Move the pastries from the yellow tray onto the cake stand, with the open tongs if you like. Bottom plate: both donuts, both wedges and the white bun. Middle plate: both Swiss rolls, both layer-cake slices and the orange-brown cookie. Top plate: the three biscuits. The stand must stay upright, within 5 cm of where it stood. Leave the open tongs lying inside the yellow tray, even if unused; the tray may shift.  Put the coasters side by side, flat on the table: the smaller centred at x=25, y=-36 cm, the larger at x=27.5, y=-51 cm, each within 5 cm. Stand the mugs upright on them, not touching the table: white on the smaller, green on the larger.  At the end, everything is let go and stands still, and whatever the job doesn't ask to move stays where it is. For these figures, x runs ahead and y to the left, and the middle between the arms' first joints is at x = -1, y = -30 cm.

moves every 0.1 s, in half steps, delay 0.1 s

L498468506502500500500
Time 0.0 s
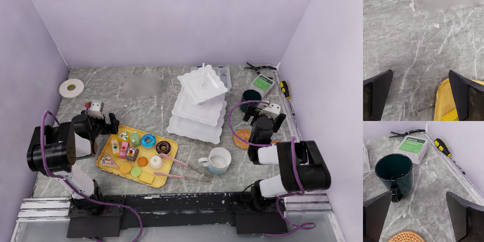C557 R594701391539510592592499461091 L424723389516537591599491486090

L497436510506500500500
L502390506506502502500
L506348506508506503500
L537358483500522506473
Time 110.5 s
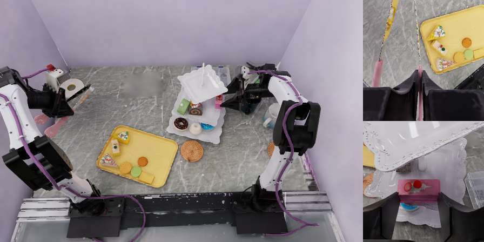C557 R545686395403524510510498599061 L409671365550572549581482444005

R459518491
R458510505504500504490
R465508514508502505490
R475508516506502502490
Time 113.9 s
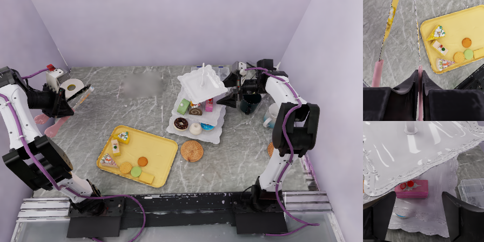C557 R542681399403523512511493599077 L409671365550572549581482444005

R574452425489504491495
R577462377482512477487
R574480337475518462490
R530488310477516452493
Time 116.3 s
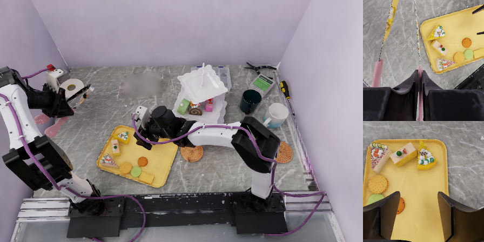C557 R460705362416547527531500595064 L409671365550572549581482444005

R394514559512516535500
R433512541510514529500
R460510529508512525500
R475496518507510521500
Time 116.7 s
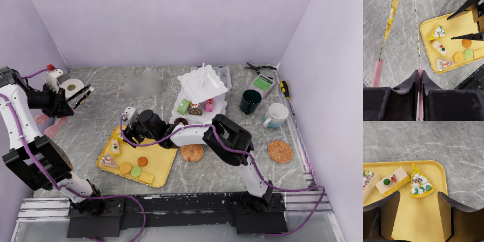C557 R447714368414539532535500594064 L409671365550572549581482444005

R481484515505508518500
R485482511503506516500
R487484511503506514500
R489488509503506512500
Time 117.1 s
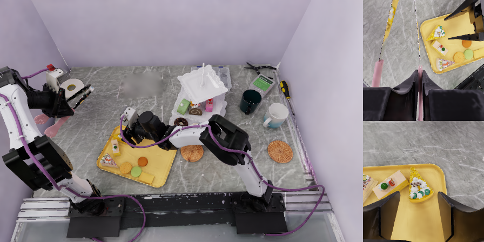C557 R445714369413536534536500593064 L409671365550572549581482444005

R489490509503506512500
R491490509501506510500
R494494506501504508500
R496496504
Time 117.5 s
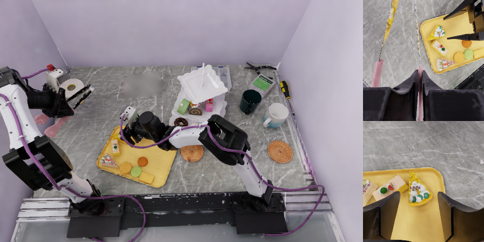C557 R444713370413533536538500593064 L409671365550572549581482444005

R498496502
hold
R502504498
R502506498
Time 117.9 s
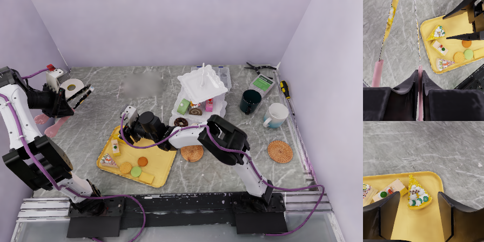C557 R444712371412530537539501592064 L409671365550572549581482444005

R502508498
R502508498
R502506498
R502506498
R502504498
R502504498
R502504498
R502504498
R502506498
R502504498
R502504498
R502504498
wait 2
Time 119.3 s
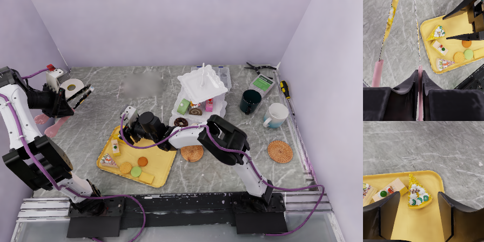C557 R444712371412531537539501592064 L409671365550572549581482444005

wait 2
R494522504502496504500
R487542509506494506500
R483558511505494508500
R481560511507496511500
R481534511509496515500
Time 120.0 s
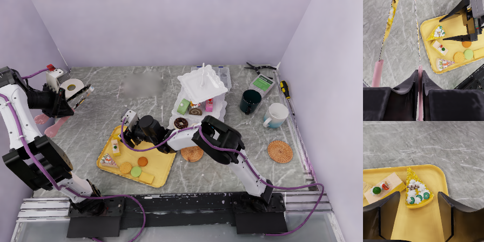C557 R443722371413533536538501592064 L409671365550572549581482444005

R477506512511498519500
R479480511511498519500
R483474509509498515500
R485474507507498511500
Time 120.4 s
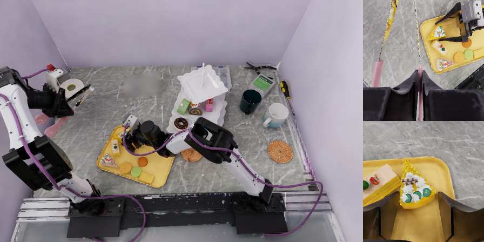C557 R442728371412530536538500592064 L409671365550572549581482444005

R487476507505498510500
R487476507505498508500
R488478505505498508500
R490480505505498508500
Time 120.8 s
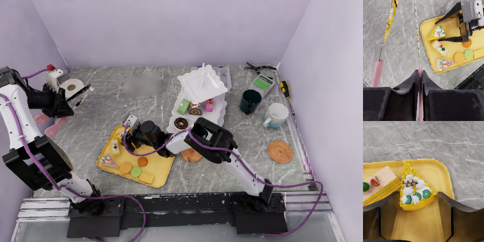C557 R442727371411528536538500592064 L409671365550572549581482444005

R490482505504498506500
R492486503504498504500
R494488504
R498492504
